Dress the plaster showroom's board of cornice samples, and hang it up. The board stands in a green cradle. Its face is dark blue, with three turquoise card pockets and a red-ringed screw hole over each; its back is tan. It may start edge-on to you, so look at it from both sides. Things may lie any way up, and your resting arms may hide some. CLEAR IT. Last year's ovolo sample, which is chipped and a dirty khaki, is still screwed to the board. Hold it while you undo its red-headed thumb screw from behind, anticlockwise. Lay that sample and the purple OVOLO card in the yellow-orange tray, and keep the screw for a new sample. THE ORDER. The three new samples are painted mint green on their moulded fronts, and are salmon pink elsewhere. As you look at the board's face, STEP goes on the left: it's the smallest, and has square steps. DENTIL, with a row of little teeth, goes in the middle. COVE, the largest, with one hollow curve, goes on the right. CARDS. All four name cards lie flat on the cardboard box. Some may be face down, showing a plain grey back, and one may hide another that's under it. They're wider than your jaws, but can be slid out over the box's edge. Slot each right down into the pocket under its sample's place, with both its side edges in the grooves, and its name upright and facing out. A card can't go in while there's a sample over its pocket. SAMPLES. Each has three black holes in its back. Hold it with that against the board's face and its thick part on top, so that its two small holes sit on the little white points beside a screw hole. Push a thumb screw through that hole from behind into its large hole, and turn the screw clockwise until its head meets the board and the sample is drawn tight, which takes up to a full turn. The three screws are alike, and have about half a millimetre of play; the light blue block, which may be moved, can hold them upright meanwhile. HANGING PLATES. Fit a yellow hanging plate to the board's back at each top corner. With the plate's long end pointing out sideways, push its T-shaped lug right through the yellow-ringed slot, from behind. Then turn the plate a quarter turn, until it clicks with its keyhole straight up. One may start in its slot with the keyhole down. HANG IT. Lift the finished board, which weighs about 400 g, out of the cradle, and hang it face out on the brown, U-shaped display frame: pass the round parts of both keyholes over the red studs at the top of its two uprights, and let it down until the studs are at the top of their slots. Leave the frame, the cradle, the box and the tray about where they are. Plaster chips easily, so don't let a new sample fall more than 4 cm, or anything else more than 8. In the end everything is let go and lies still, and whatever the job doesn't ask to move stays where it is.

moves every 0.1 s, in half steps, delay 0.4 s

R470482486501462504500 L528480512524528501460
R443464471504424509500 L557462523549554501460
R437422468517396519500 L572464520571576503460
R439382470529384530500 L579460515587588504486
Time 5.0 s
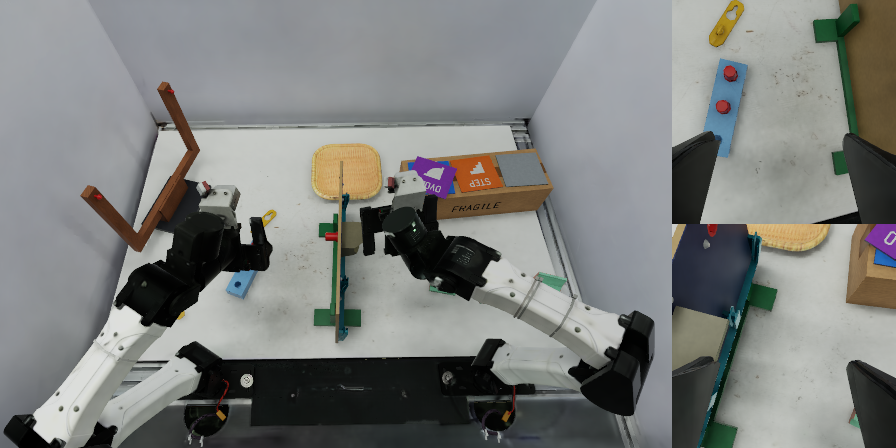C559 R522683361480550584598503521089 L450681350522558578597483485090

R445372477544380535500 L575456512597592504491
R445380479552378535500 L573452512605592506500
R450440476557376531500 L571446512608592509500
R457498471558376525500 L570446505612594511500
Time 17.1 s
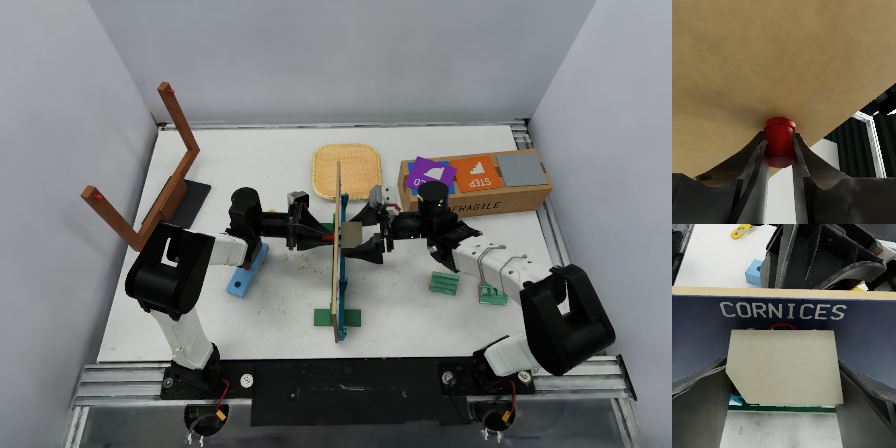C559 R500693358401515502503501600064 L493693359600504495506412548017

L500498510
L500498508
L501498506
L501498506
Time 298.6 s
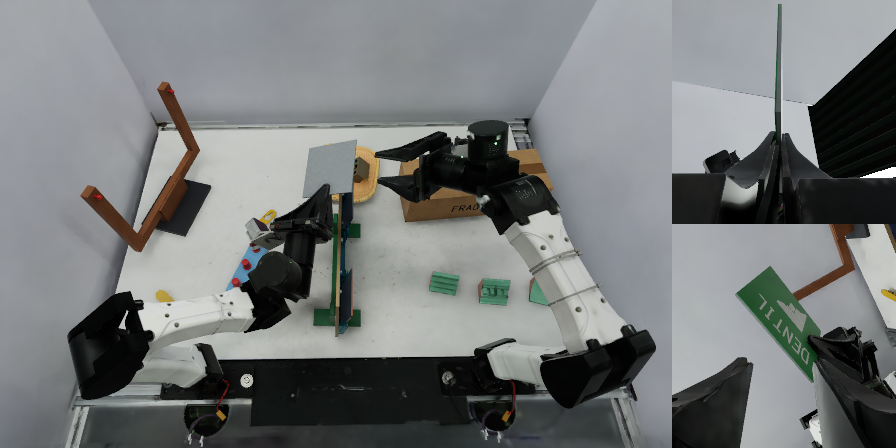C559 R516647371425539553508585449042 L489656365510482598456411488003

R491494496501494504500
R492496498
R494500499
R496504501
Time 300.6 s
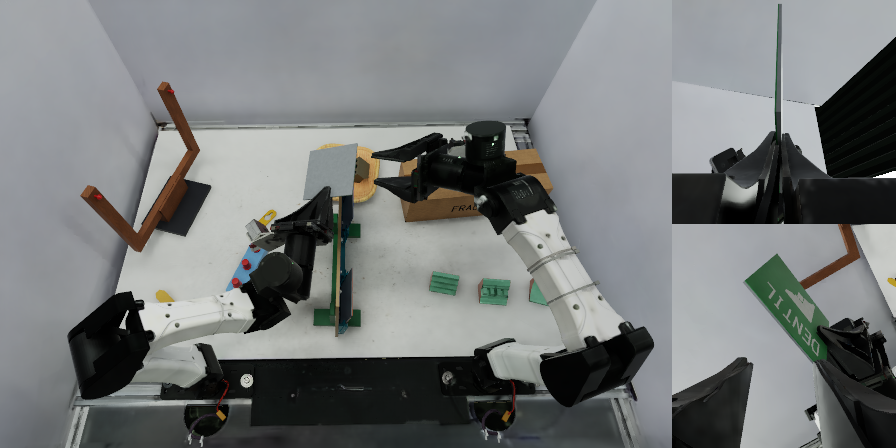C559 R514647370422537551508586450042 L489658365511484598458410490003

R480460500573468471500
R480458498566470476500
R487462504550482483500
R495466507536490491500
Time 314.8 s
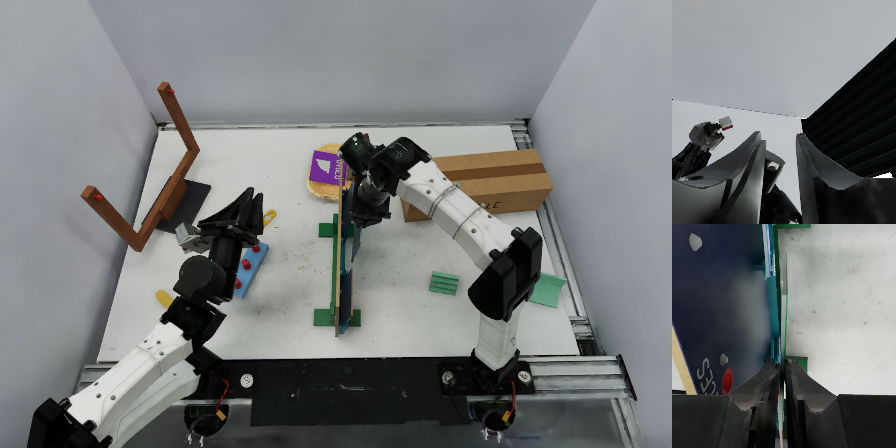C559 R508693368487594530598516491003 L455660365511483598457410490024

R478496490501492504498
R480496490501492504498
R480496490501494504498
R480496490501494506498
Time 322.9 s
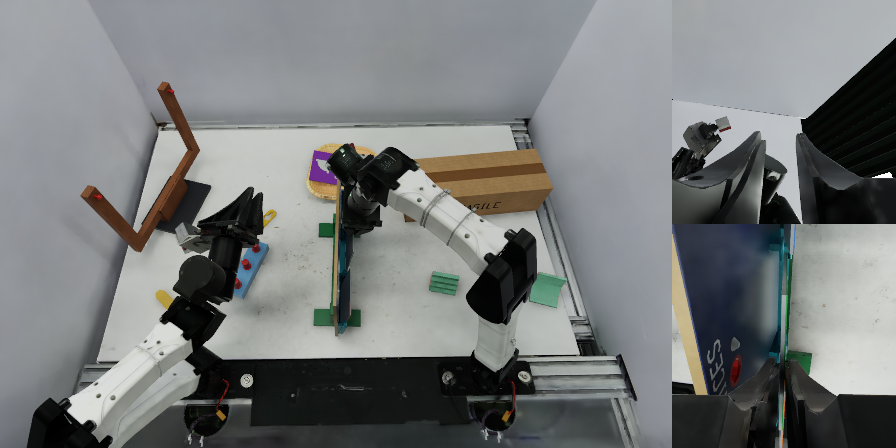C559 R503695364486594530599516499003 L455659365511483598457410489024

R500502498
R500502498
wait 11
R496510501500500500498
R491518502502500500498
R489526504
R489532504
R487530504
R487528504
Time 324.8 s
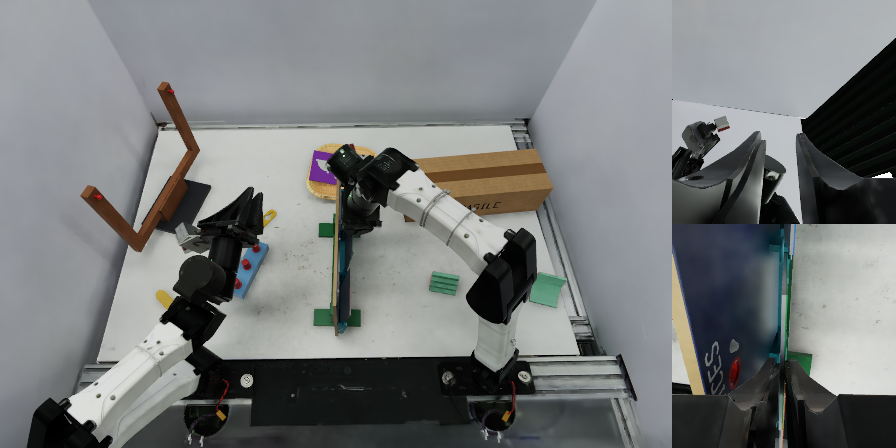C559 R503695364486594530599516498003 L455659365511483598457410489024

R487522502
R490518500
R492518498
R494518497502498498498
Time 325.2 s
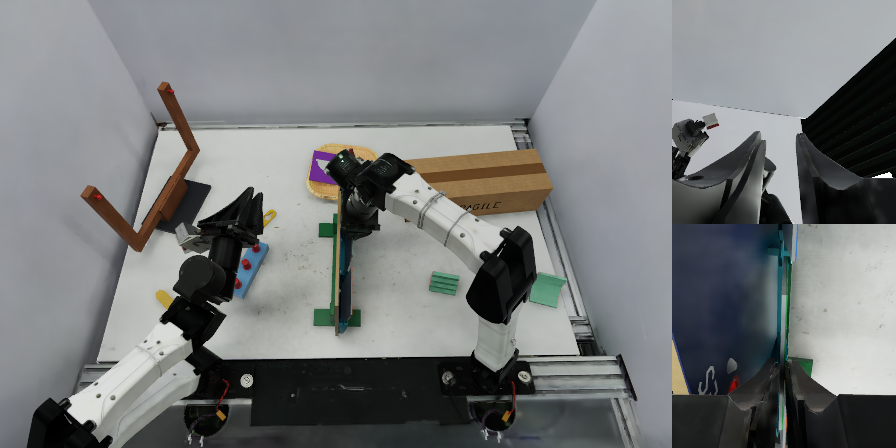C559 R503700364486595529599515498003 L455659365511483598457410489024

R497514495
R497508495
R499506496
R499502496
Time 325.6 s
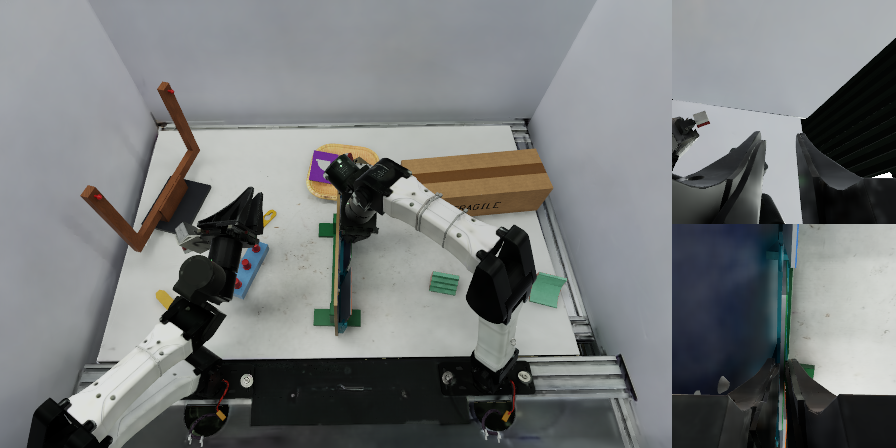C559 R502703364486595529599516498003 L455659365511483598457410489024

hold
R499502496
hold
hold
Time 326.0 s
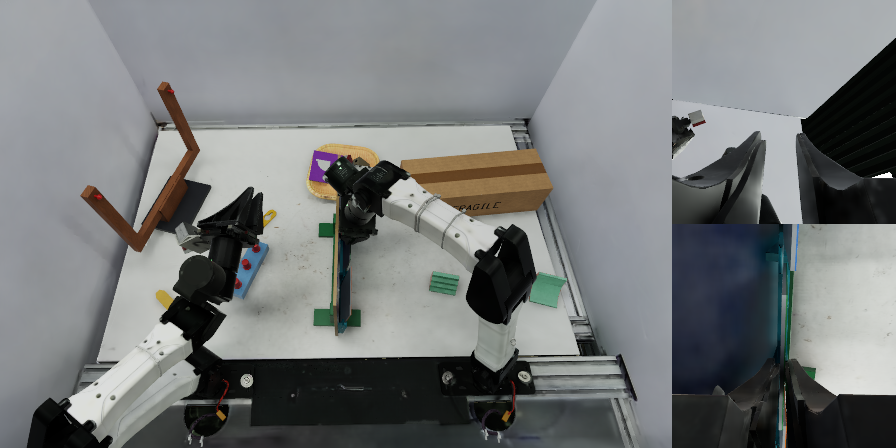C559 R502704364486595529599516498003 L455659365511483598457410489024

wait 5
R500500498498500500514
R500500498498500500510
R500500498498500500509
R504502499
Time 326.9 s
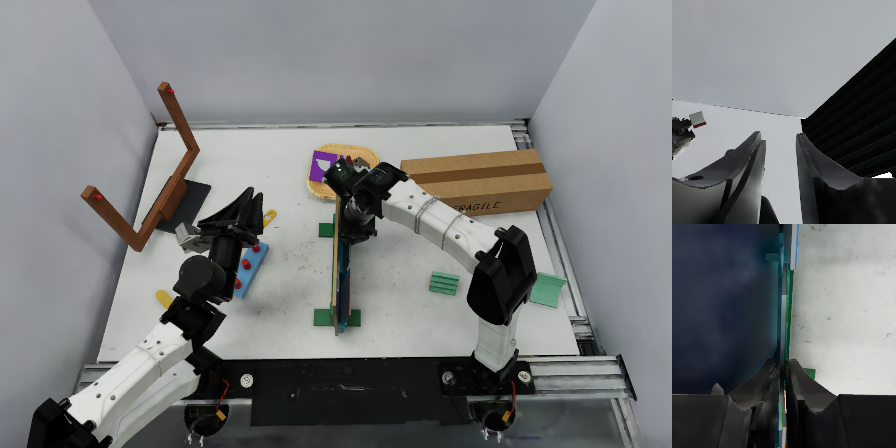C559 R501704364486594530599515498003 L455659365511483598457410489024

R506502501
R506502501
R504502501
R506502501
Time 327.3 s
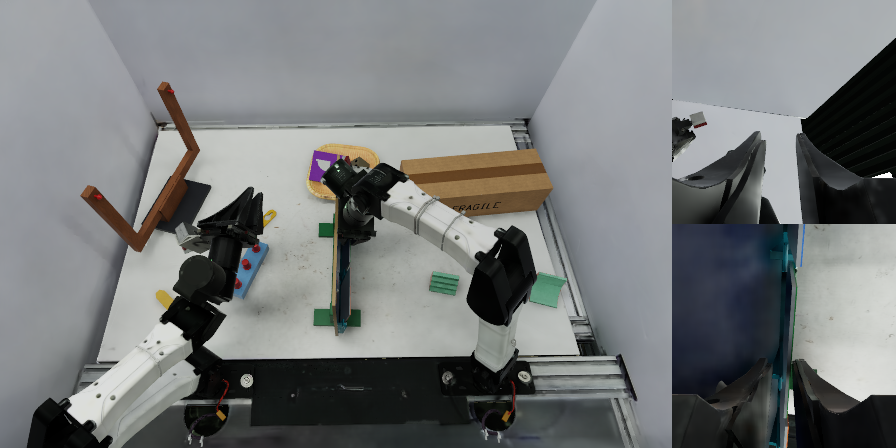C559 R501704364486594530599516499013 L455659365511483598457410489024

R504502501
R504500501
R504502499
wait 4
R515482495496500497500 L518556503475518522523
R531464488495498495500 L534612504451536545523
R538444493497494493500 L517638516429540560516
R534424502505490497500 L494642523422538566500
R554428506507480493540 L479642524416536567500
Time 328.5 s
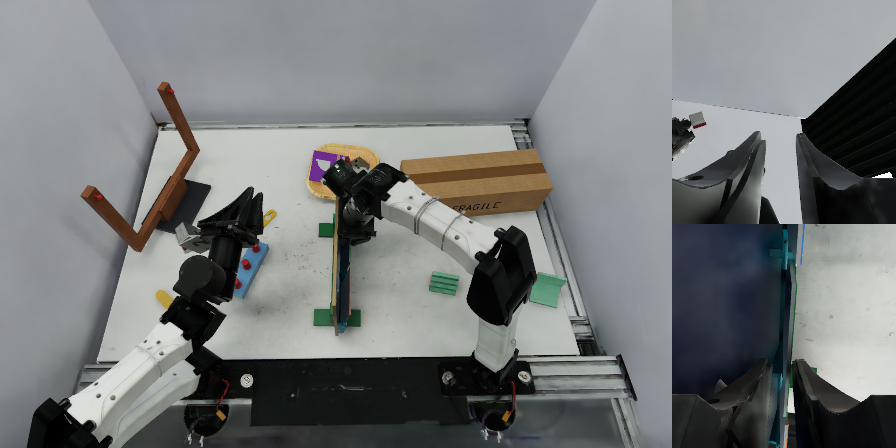C559 R501704363486594530599515499013 L455660365511484598457410490027

R581444501507472483540 L475654524409536570500
R623452495505466474540 L479660516403538569500
R650446494508462469539 L474654509404538567500
R668446496509462465534 L469642502406538565500
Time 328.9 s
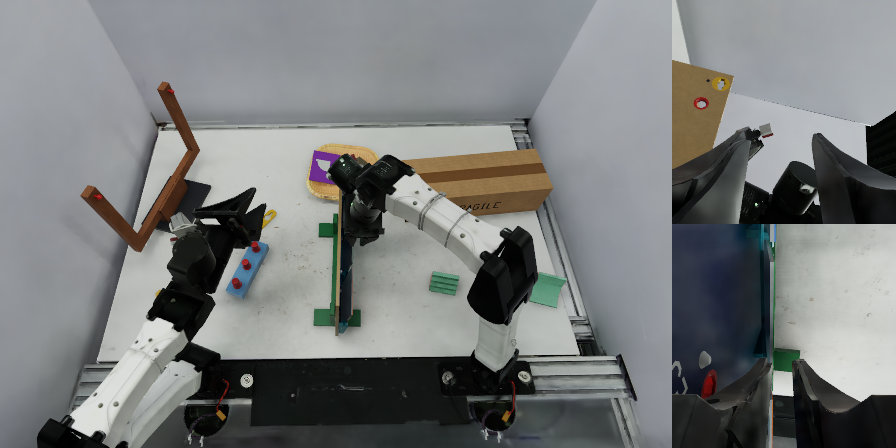C559 R506700362490596525599510500019 L452671370521513597480403517046

R674452493509464463519 L464632497408536566500
R648466494506472467500 L458624494408536566500
R621476495505478473500 L452622493406536567500
R576484498506484481500 L457616510412534567500
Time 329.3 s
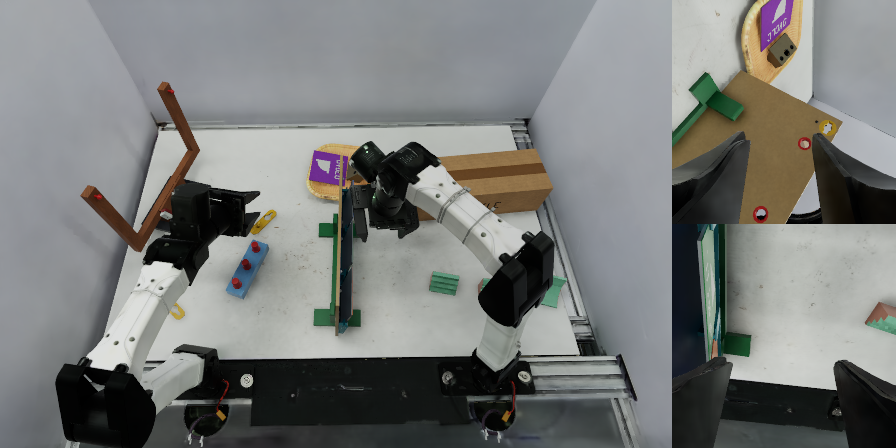C559 R522694362496597523599501512080 L448691379520561577515420559046

R543490500507488487500 L464610528421532562500
R520492502508492491500 L474600519437526551500
R512492502507494495500 L479590504450520539500
R509490504507496495500 L478556475464512528500
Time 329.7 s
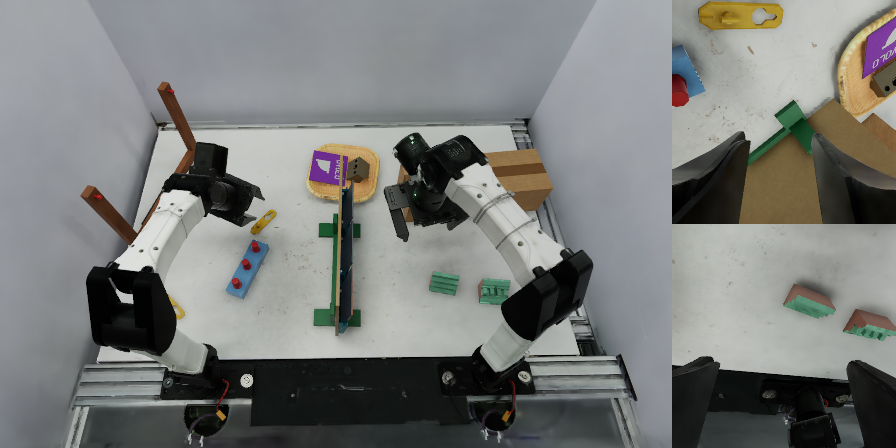C559 R544689361506597524597488521089 L444706386508590543545458579046

R509490504507498495500 L479522470476506518500
R507492503507498497500 L483502470485504513500
R506492503506500499500 L489498473490502510500
R502496502 L490500476490502508500
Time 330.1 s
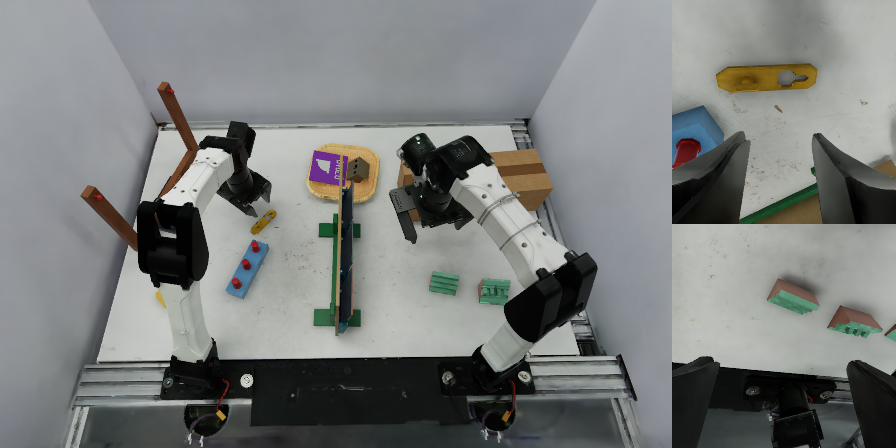C559 R546689360508597524596486525089 L442722396493598518560490579046

R499500504 L490502476490500508500
R497504506 L494502478493500507500
R495504505 L497500485495500505500
R495502505 L498500491
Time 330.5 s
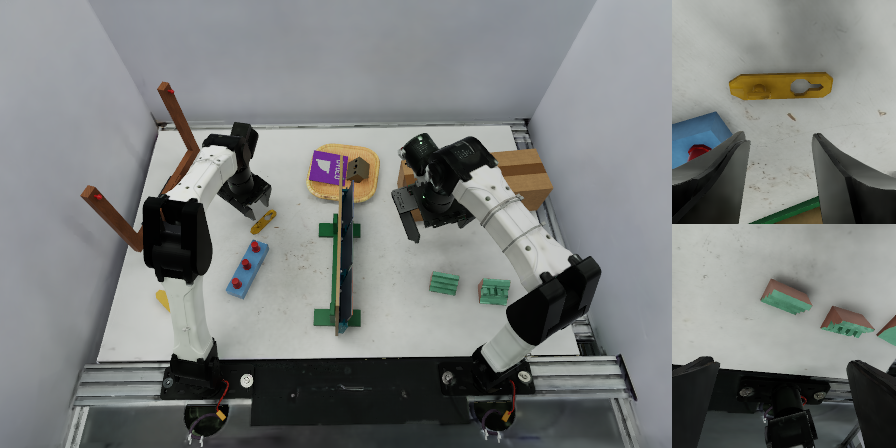C559 R548688360510596526595483525089 L441724395489598514562496579046

R495502505 L499500494
R497502504
hold
hold
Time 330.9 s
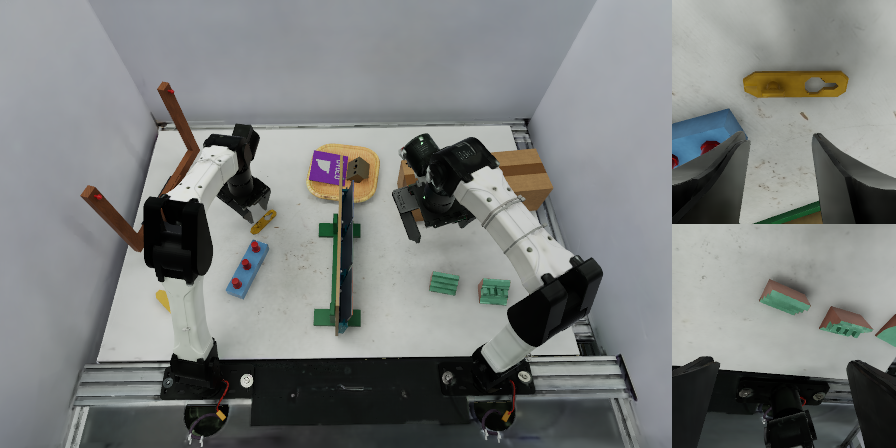C559 R548688360510596527595483525089 L440724393486599510562500578046

hold
hold
L498522502502500498500
L497538504504502499500
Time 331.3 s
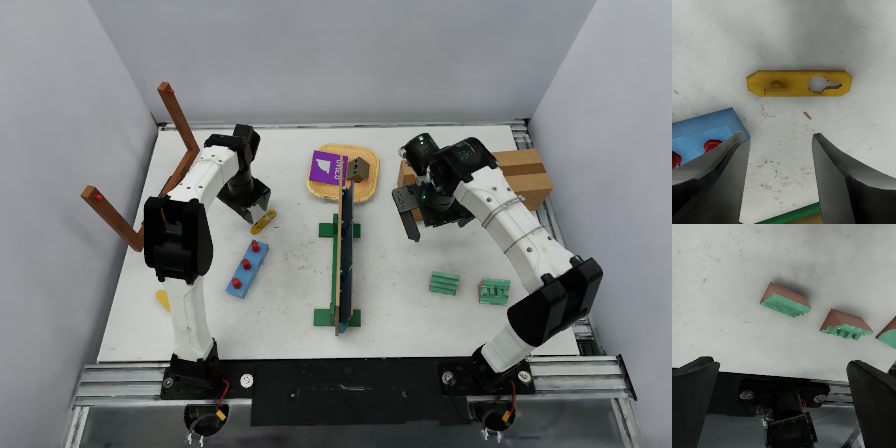C559 R548688361509596528595483525089 L440724393486598510562501578046

L497544507506502499500
L497536518511502498500
L495528524511502498500
L495524524511502498500
L496516520508502500500
L495518513504500499500
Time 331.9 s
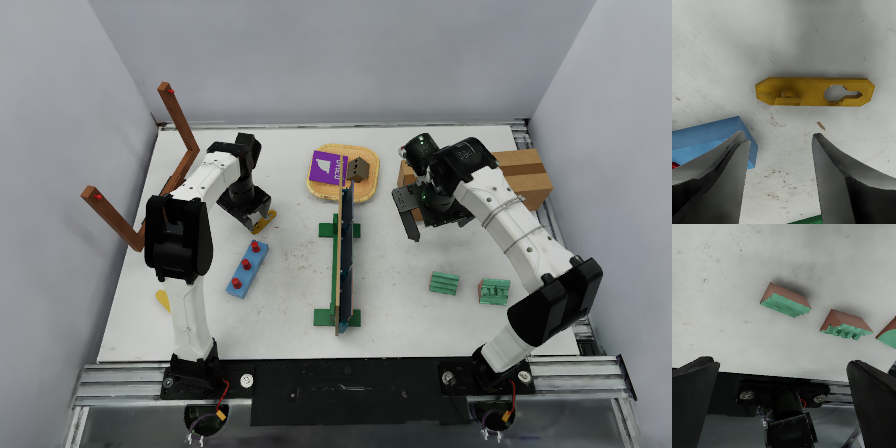C559 R548688361509596528595483525089 L439729390485599507562504578046

L494520509
L491524504500500500500
L492528500
L492528500498500500500
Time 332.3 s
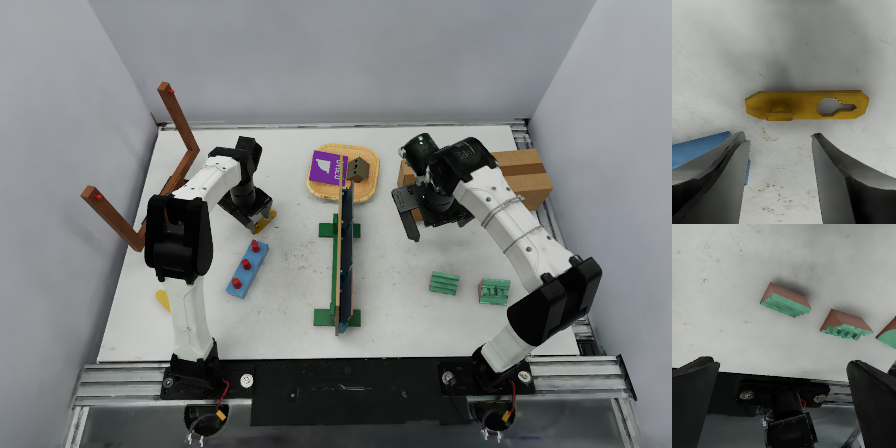C559 R548688361510596527595483525089 L440732392486598511563501578046

L493526503
L493520505
L495518505
L493518505
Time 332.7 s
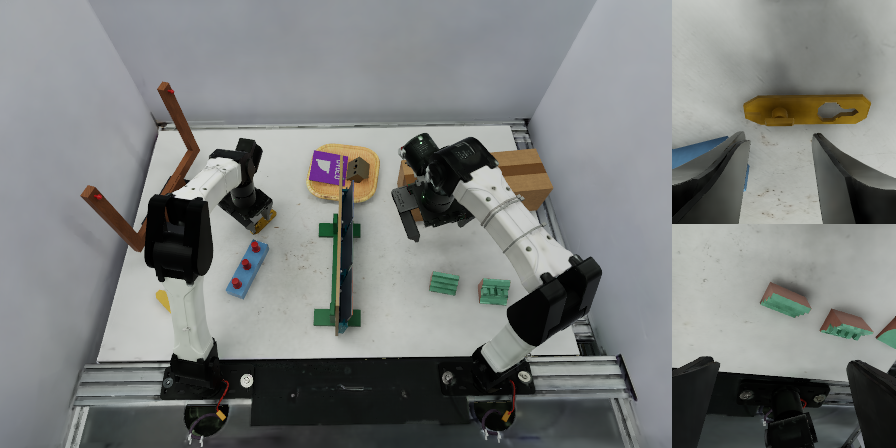C559 R548688361510596527595483525089 L440734391486598511563501578046

L493518505
L493518505
L493518503498500500460
L494516501496500499460
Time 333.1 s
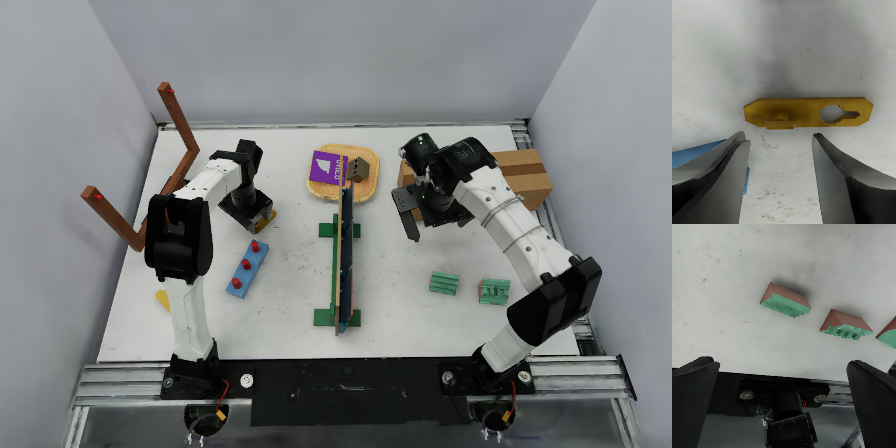C559 R548688361510596527595483525089 L440734391486598511563500578046

L496510499498500500467
L496506499498500500482
L496506499498500500482
L496506499498500500482
L498506500
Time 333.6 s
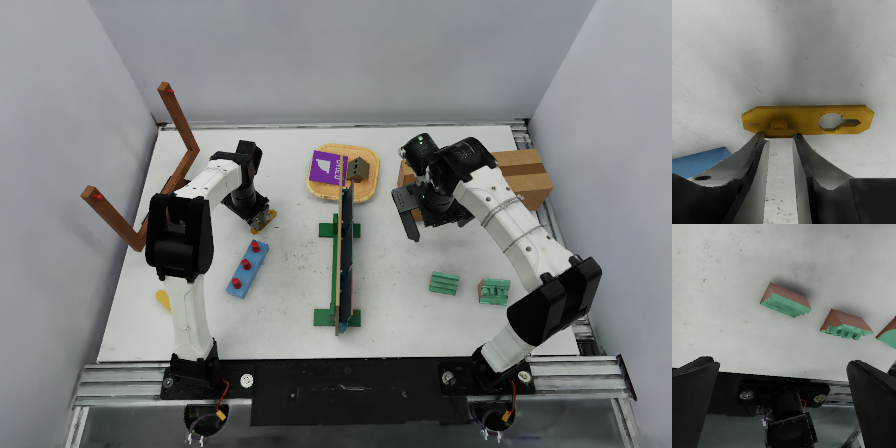C559 R548688361510596527595483525089 L439736392486598511563500578019

L498506500
L498506500
L498506500
L498506500
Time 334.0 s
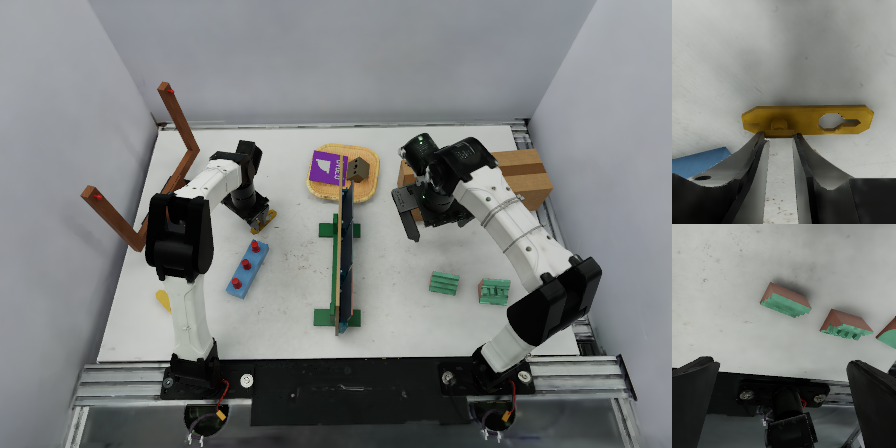C559 R548688361510596527595483525089 L439736392486598511563500577019

L498506500
L498506500
L498506500
R462492497495516526467 L499470504500508500490
R424486494488530551467 L502434509500518498490
R390462499484546574476 L496426511507542495490
R370438508483556588500 L494420511514564489490
R365408513478560595500 L479420504525586488490
R366392511473560599500 L468404508535602486490
R369372512464554601500 L460390517549610491490
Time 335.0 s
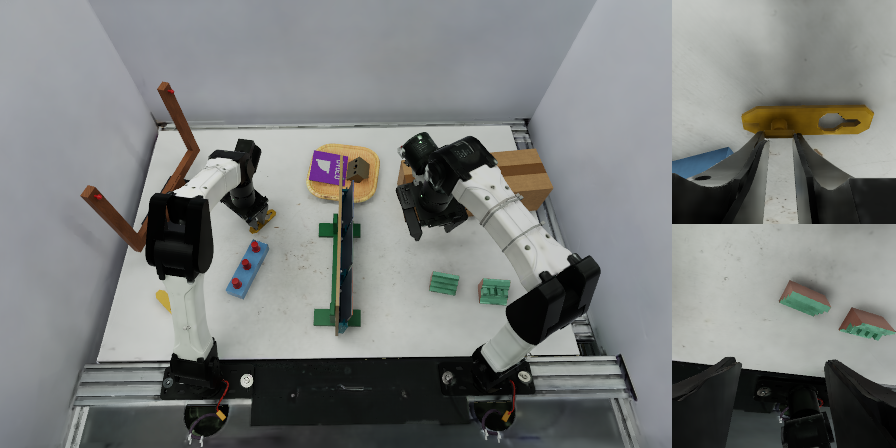C559 R543688360501597523598495520057 L438734393487598511567501575019

R376358507458550602500 L458384529558616493490
R393344516461542598500 L460392529563618502490
R408336523466536593500 L463398525563618510490
R423370518472522572500 L466404516559612520490
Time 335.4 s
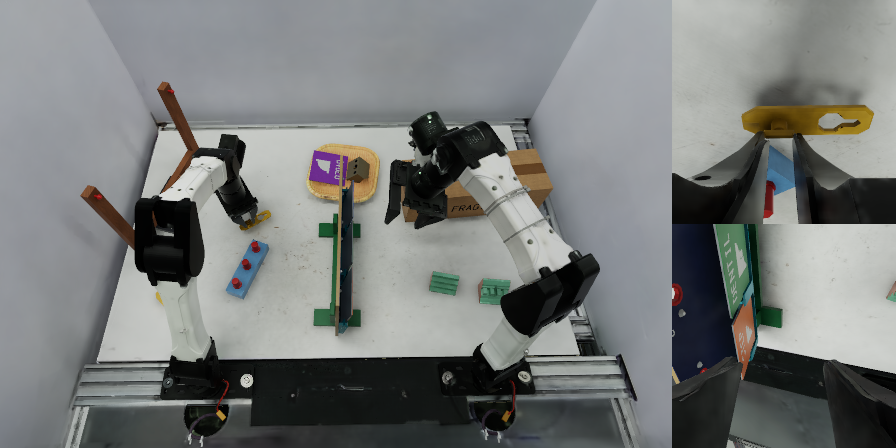C559 R526678362467593519593535492057 L432729392496599517588495547019

R433410508477512555500 L468406506556606527490
R451446499483504535500 L497396493546604535490
R468464498492502523500 L527388485541604542490
R476476495495498515500 L568378476533606551490
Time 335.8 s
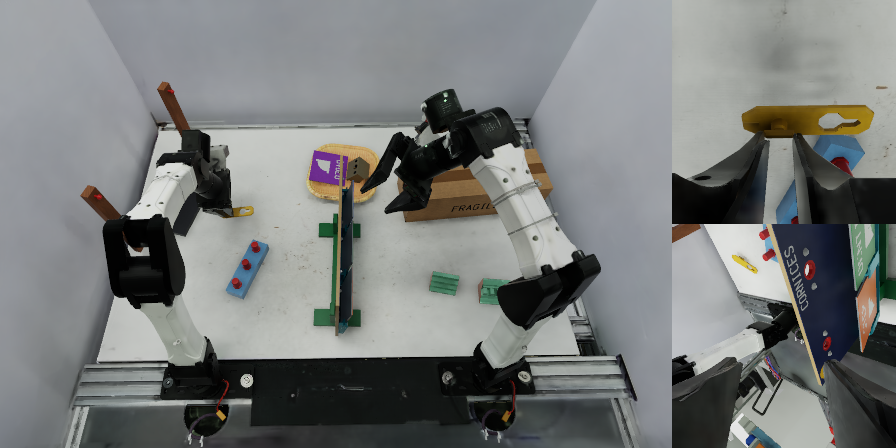C559 R513660365435575516567565464057 L422719393509593536600491498019

R481482494498496510500 L599374464526610556490
R483486495500496510500 L609370452523610561490
R485488495500496508500 L600362448525606562490
R487488495501496506500 L581356438527600562490
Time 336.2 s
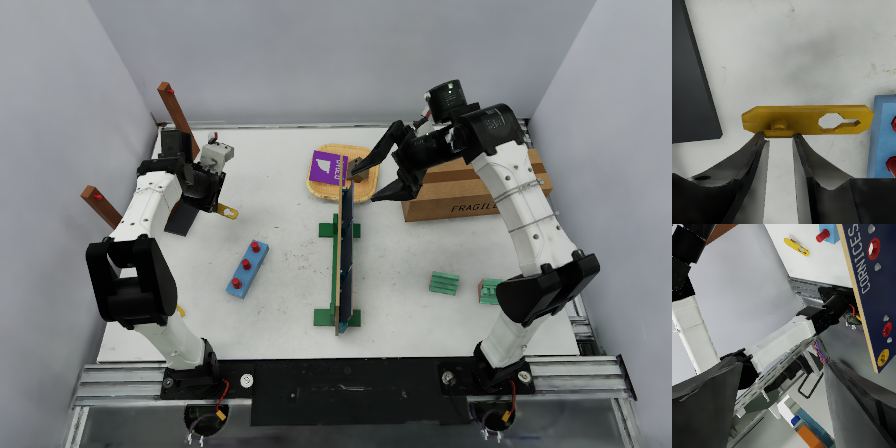C559 R509653366426565514554571455057 L418709392513588546588510454019

R493492497 L573354428527598562490
R496496497 L564356421527598562490
L559360414526598564490
L549358416533592563490
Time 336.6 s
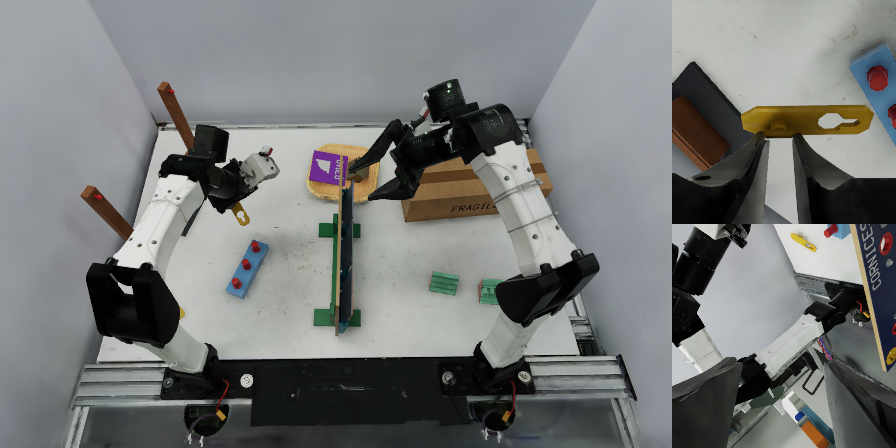C559 R507652366424563513552573455057 L435695386514589544546534418019

L544354421539586562490
L564360443548576556490
L587366462555570551490
L620398480558558548490
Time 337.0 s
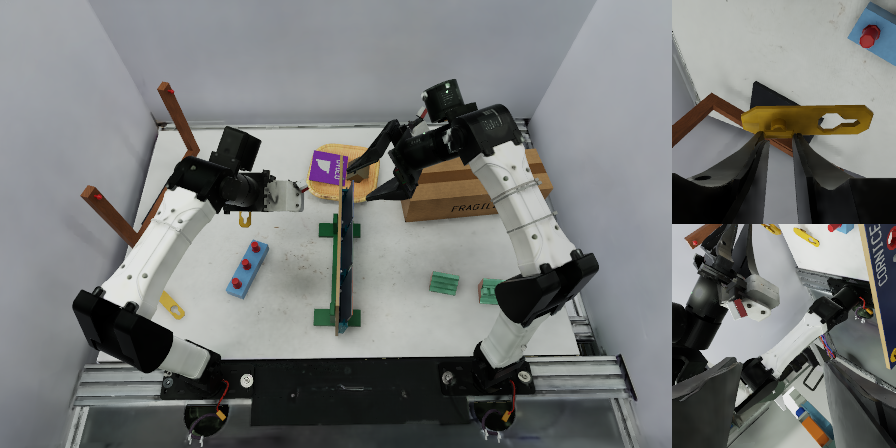C559 R506651366423562512552573455057 L448679376510587547489548413019

L638424492559548544490
L653446487556540535490
L661456476556538529490
L635460465548532517490
